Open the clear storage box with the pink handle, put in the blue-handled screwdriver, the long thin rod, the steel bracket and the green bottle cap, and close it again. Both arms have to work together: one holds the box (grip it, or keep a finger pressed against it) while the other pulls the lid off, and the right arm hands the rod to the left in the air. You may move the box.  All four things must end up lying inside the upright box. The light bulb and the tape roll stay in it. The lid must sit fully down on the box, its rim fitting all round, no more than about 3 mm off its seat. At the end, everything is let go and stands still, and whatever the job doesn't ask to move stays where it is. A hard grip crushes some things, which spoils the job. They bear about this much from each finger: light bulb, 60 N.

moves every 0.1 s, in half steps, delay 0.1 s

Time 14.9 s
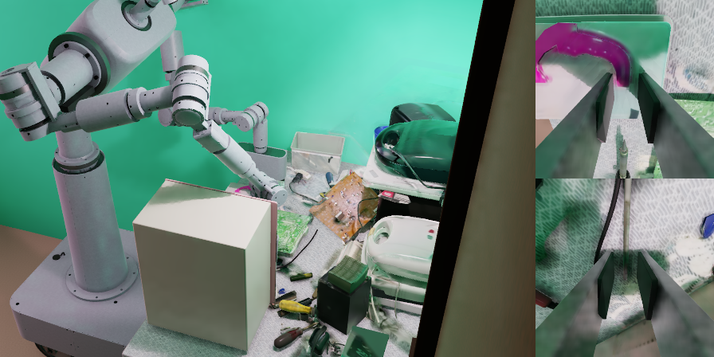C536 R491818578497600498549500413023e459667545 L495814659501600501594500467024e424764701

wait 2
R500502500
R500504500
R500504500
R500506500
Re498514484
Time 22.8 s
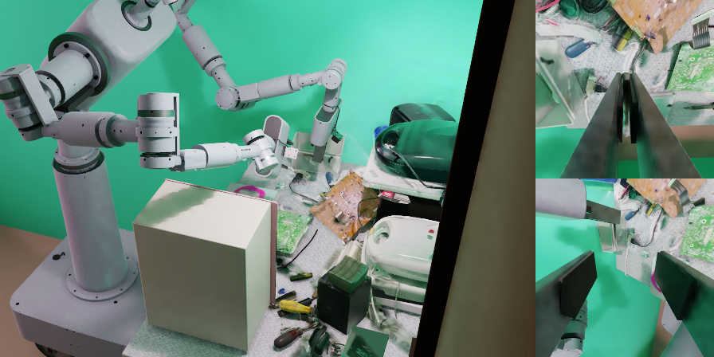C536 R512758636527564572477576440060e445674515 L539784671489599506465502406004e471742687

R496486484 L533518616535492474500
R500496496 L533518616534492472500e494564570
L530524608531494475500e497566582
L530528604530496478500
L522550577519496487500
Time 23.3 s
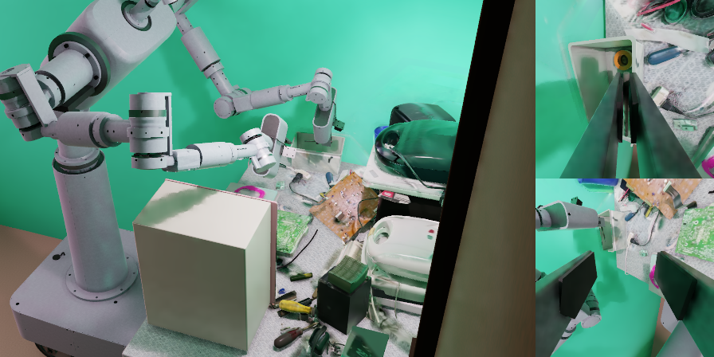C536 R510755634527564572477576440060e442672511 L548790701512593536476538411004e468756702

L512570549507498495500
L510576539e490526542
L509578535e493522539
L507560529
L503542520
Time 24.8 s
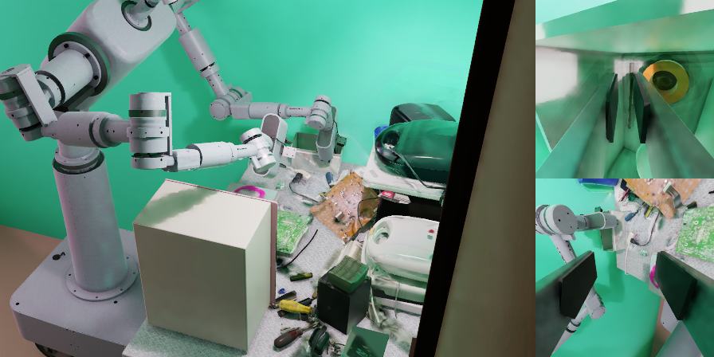C536 R510755634527564572478576440060e442672511 L554813716516589542480544413015e463765714

hold
L498486494
L495470487
L491436471
L487410460
L489404453497486497500
L487408449493472494500
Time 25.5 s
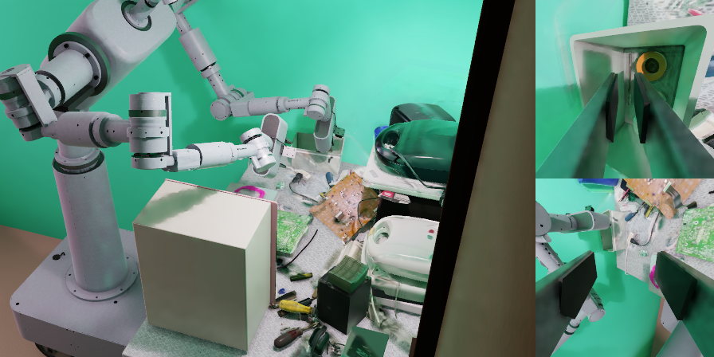C536 R510755634527564572478576440060e442672511 L550799710514590542482544412015e465762709

L499446451486444486528e535462463
L503484456480416480528e536464471
L507496461479410478512
L504498460478408481500
L502498459478408481500
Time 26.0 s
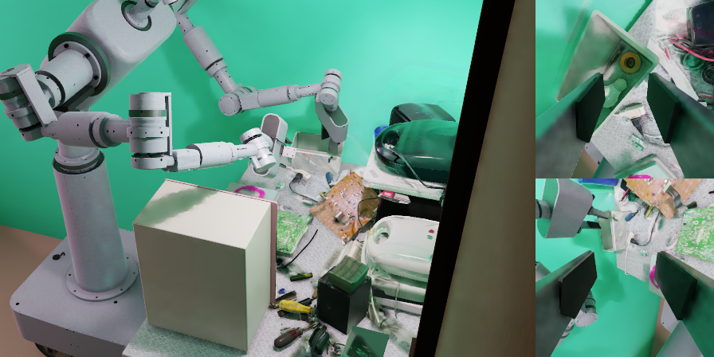C536 R510755634527564572478576440060e442672511 L549790698502595531557525422043e472751698

L502498459480408480500e507482485
L502498461478412482500e504490492
L504496466480420482500
L504512475485436484500
L500526478488452490500
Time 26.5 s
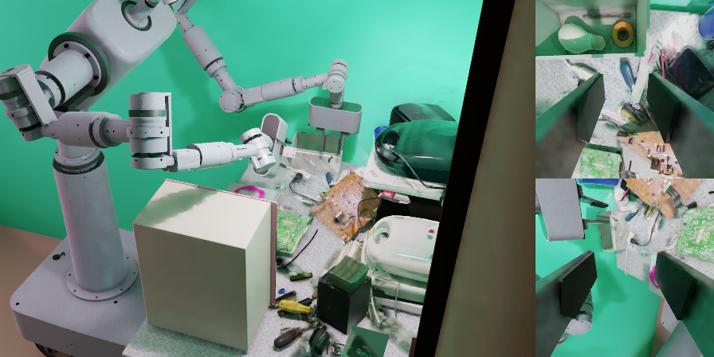C536 R510755634527564572478576440060e442672511 L551789689501599515598502480043e472747693

L498560494494474496500e484528521
L500590504497492499500e485540535
L498574511
L497546510
L499524503
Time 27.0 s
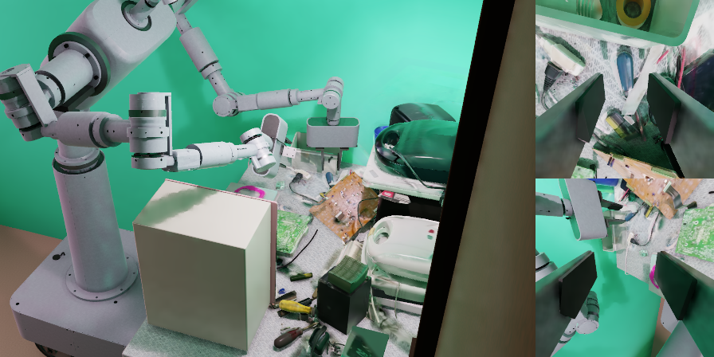C536 R510755634527564572478576440060e442672511 L550805687502599511600498497043e467752696

L498506501
hold
hold
L501516502502494499500
L499530503503488501500
L496540501501486502500
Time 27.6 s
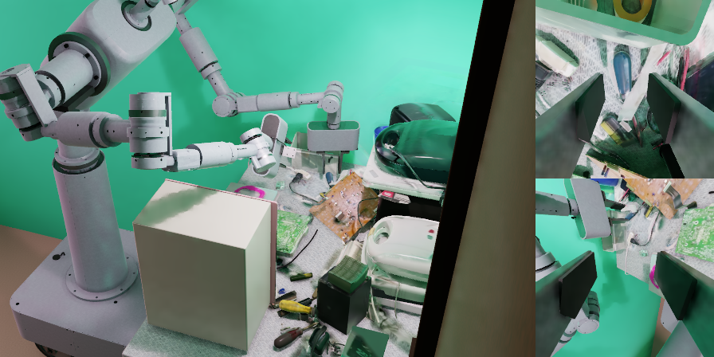C536 R510755634527564572478576440060e442672511 L551809687502599511600498501043e467753697

L499544503500486500500
L497534503500492500500
L499524503
L501514502500500500495
L499506503501500502495
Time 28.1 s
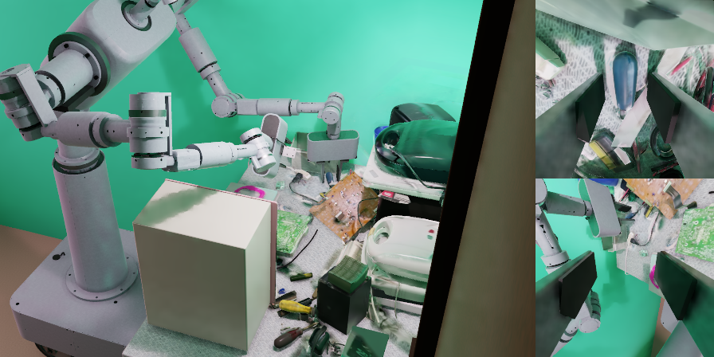C536 R510755634527564572478576440060e442672511 L550818688501599512600498508040e466754698

L500502500501500502489
L500500500500500500489
L500498500499500498489
L499500498500500500489
L499500498500500500489
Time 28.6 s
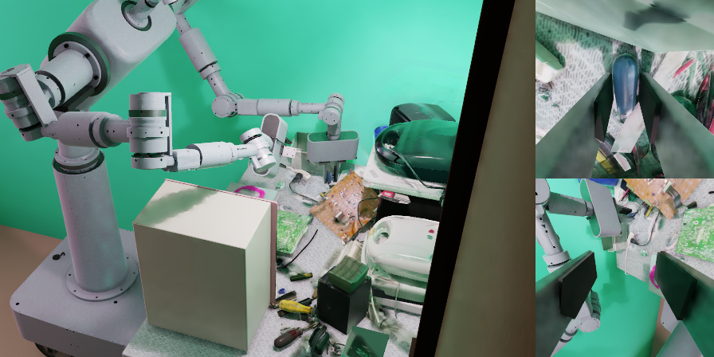C536 R510755634527564572478576440060e442672511 L550818689501599512600498509024e466754698

L500500500500500500489
L500500500500500500490
L502498499500500500495
L498500501500500500495
L499486498500500500495
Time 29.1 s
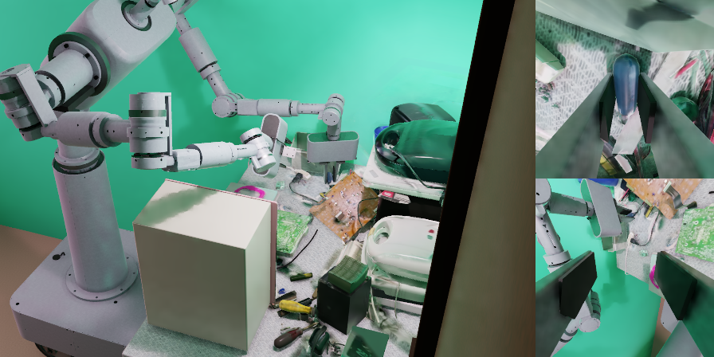C536 R510755634527564572478576440060e442672511 L550818689501599512600498509021e467754698

L499472496500500500505
L502442493
L501420491
L503394486499502498500
L501380485500504500500
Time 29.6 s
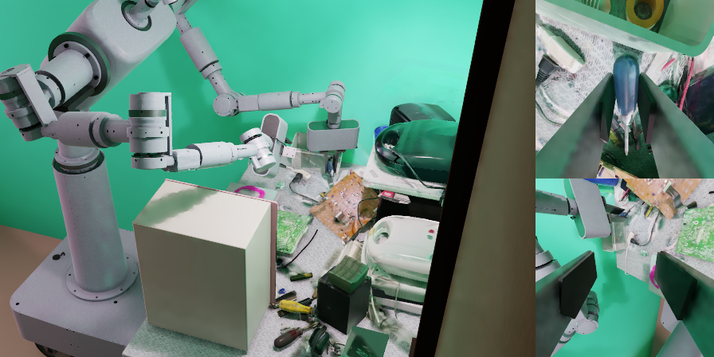C536 R510755634527564572478576440060e442672511 L549804688500599512600499509021e468752696

L501418497498542501500
L501460508495578504500e512516526
L496488517498588505500e507526536
L498498522497594503500
L493502522496596506500
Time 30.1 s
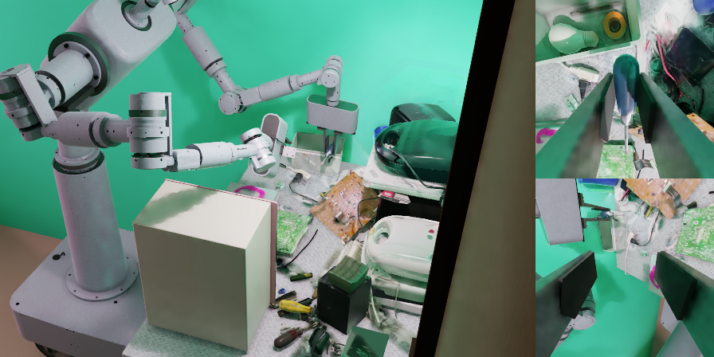C536 R510755634527564572478576440060e442672511 L549789688503600508582502442021e472751698

L495500521498598505500e497516520
L496500523498598505500e496510512
L492502520496596506500
L492502520498596505500
L496500523498596505500e504504511
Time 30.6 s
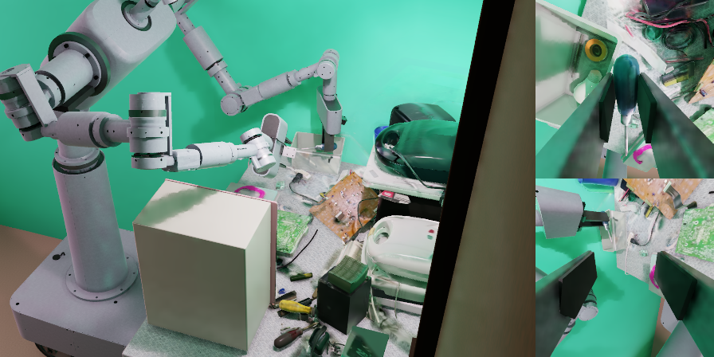C536 R510755634527564572478576440060e442672511 L547789693502600502499502400021e471758707

L489500540514576493500e470520511
L483502558530556476500
L485516561533530468500
L487530562532508467500e401550533
L499560548519502482500e421532517
